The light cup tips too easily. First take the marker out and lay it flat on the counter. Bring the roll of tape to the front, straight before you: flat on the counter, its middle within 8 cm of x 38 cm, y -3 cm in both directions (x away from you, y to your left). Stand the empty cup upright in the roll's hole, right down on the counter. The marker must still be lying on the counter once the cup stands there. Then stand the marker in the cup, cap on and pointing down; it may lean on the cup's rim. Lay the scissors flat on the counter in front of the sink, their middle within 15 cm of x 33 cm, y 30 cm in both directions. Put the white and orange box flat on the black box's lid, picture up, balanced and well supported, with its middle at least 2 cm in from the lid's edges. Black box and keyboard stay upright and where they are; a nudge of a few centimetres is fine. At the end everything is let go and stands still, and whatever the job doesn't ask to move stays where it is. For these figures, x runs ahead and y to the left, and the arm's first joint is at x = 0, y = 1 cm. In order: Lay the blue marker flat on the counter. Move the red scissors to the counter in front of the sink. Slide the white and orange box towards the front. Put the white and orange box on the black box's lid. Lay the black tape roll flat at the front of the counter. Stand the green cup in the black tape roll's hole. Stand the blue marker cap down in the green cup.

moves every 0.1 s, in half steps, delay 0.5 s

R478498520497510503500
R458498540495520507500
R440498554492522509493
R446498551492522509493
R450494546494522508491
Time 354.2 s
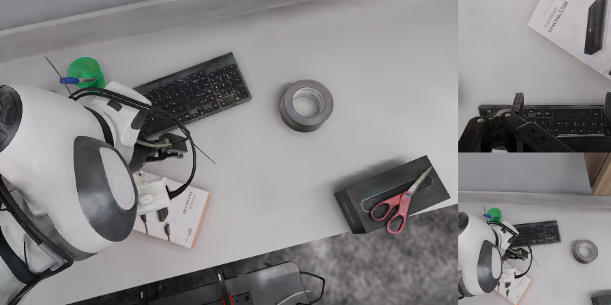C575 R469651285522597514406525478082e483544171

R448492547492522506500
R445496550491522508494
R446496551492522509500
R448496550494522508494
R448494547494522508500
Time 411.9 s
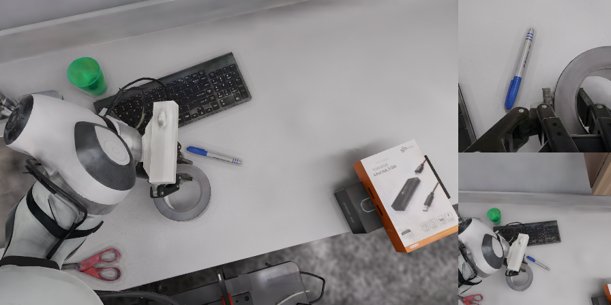C575 R477671281550587500501500400027e479547189

R495534497
R493526498
R494516499
R496514498
R497516500
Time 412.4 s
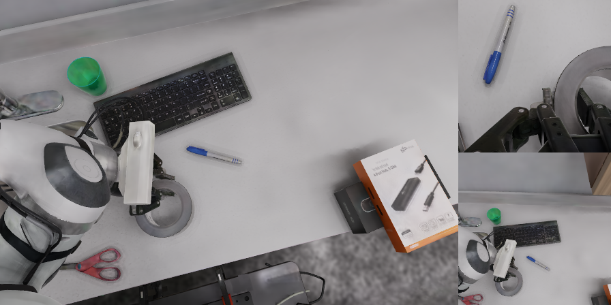C575 R470675275550586500501500400027e478546188

R498516501
R498516501
R498514501
R498508501
hold
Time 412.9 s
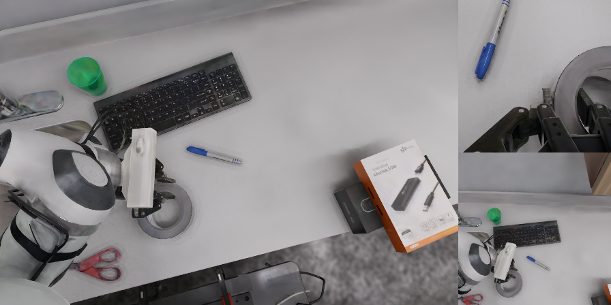C575 R469680274550586500501500400027e474547190

hold
hold
hold
hold
R497500500500500500518
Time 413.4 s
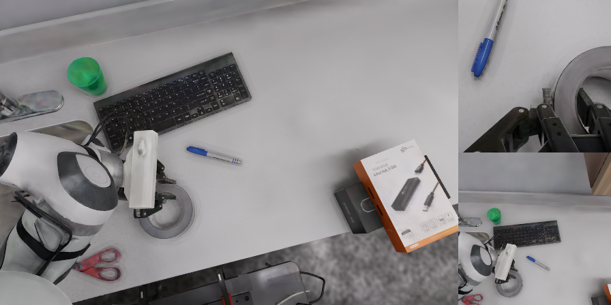C575 R469682275550587500501500400027e473548191

R499500498500500500518
R499500498500500500518
R500498500500500500518
R494472499500500500509
R486446499
R478426502
R478432505500502500500
R471452518503504503500
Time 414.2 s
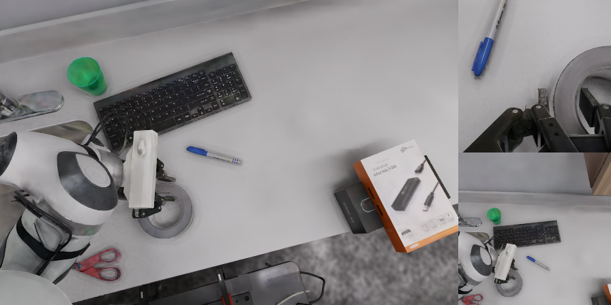C575 R469682275550587500501500400045e474548190

R461464529503508507500
R456476541506510511500
R455486547505512509500
R454492548506510511500
R455492549506510511500
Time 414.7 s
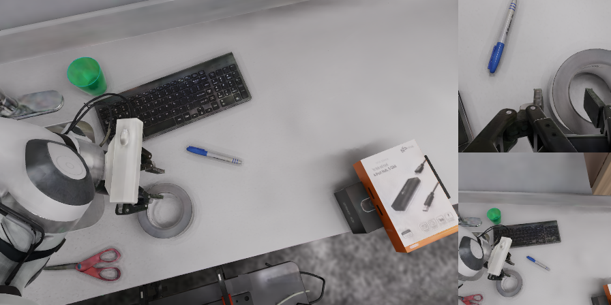C575 R464668277549587501499501400045e477546188

R457488548506510511495
R457488548506510511495
R454490548506510511494
R455490547506512511500
R457488548506512511500
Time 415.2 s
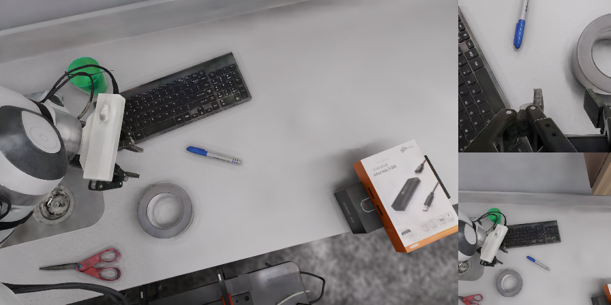C575 R451664289540592502489507401045e470548191

R455488549507510512500
R455488549507510512500
R457488548506510511500
R454488548506510511500
R454488548506512511500
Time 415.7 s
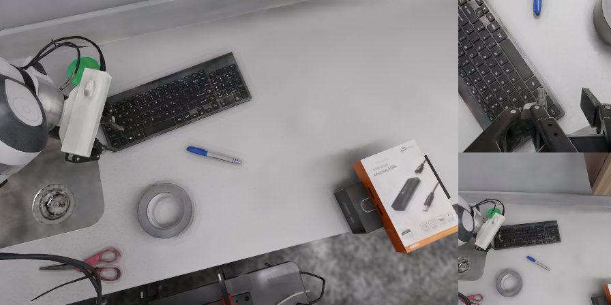C575 R440661301531595504477511403039e462552196

R457488548506512511496
R455488549506510511500
R454488548506510511500
R454486548506512511500
R474490529502506506500
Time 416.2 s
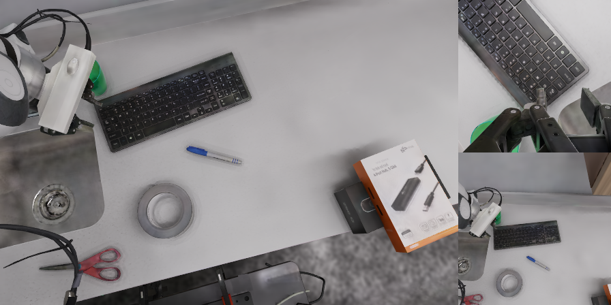C575 R428659314521597508466515407039e456558202

R478496523502504506500
R476498525503506507500
R474496531505506506500
R485498520e482518510
R492506509501502502500
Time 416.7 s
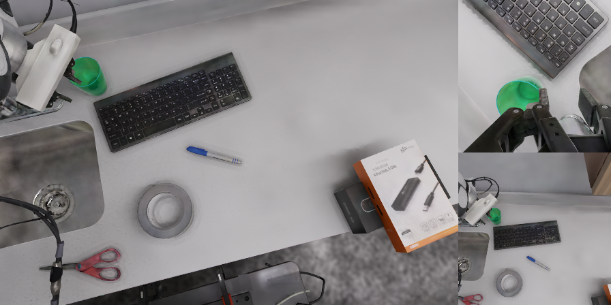C575 R417657325513598512457516411035e450564208

R497512505
R499516508
R499512508501502502500
R495508507
R497508505
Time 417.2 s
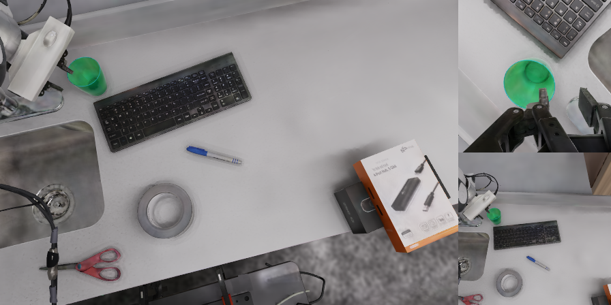C575 R412657330510599513453516413035e448567212

R498510507
R498506507
R498500504
hold
hold
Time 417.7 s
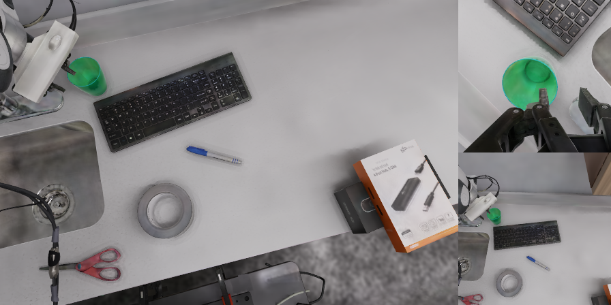C575 R412661332509599514452516414035e446569213

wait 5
R504520502
R507540505
R506554511
R503552510
R502534506
R501524504
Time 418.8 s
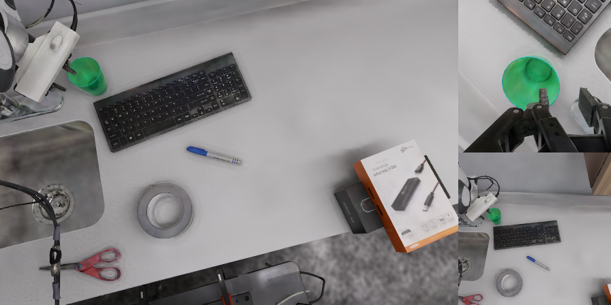C575 R412663333509599514452516414035e445571214

R500510503501500502465
R498504501501500502465
R500500500500500500468
R500500497500500500478
R500500497500500500488
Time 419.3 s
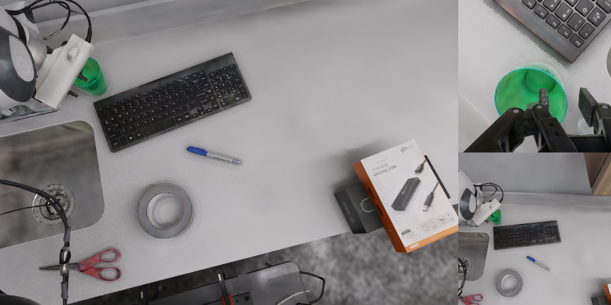C575 R413674334509599514452517414035e444574216

hold
hold
hold
hold
hold
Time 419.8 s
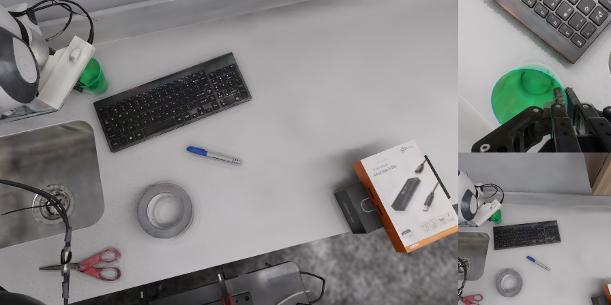C575 R413674335509599514451516414004e444575217

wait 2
R500478500
R501454502
R500436500
R500440500
R500448500
R500448500
R502466499
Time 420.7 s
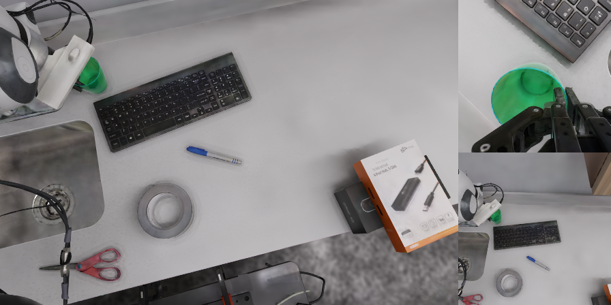C575 R413670335508599515452517414004e445573216

R502488499
R501508502
R500504503
hold
hold
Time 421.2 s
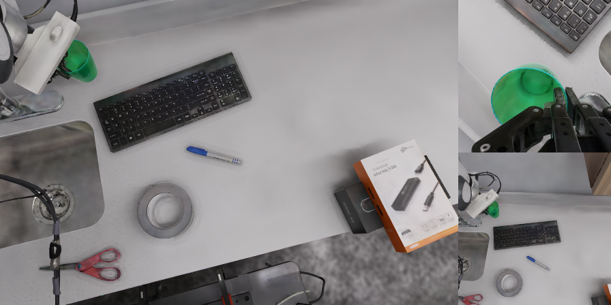C575 R413656334508599514451516414004e447570214

hold
R514500476500506500496
R529498453500512500496
R538496436500512500496
R539494437501512502496
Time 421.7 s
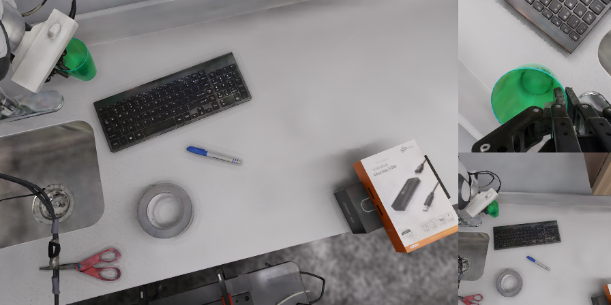C575 R413657334509599514451517414004e447568213

R537498441500512500496
R537500441502512499496
R536498440502512499496
R536498440501512502496
R536496440501512502496
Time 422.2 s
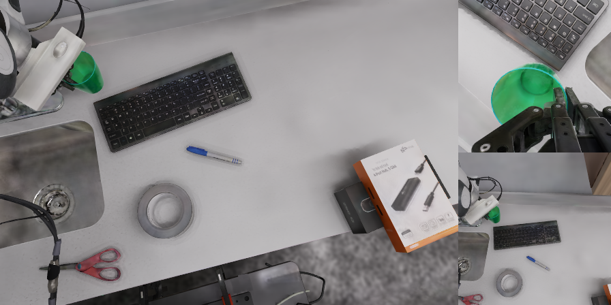C575 R420656324510599513444516419004e452561206

R537496441502512499496
R536498440502512499496
R535498441501512502496
R536496443501512502496
R536496440500512500496
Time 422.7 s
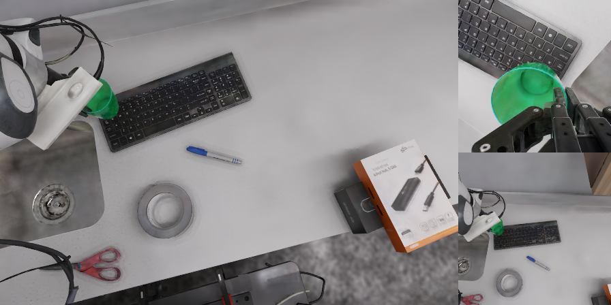C575 R429655309511599512434516426004e463552195

R536498440502512499496
R535498441502512499496
R535496441500512500496
R536496440500512500496
R537494441503512500496
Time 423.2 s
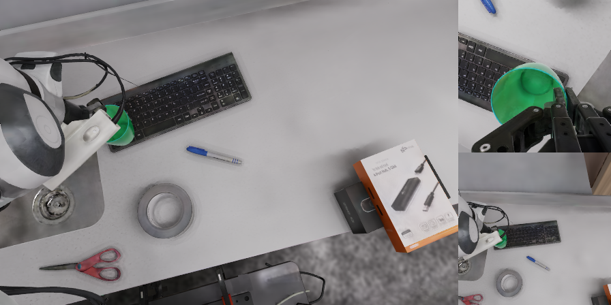C575 R439654294512599510426516435004e479546187

R536496440503512500496
R536496440500512500496
R534496444500512500496
R519498466502508499496
R517498471502506499496
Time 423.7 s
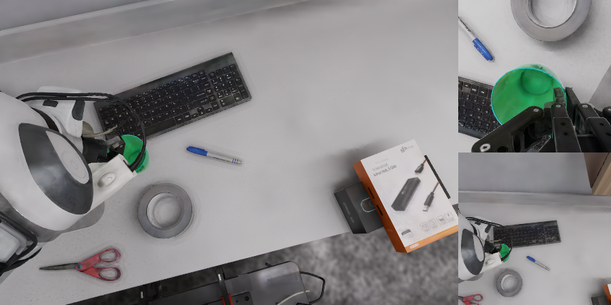C575 R448654279514599509419516444004e497545178

R519498469502506499496e532510476
R521496465500506500496e542514469
R515496475
R510506487500504500496
R505514491
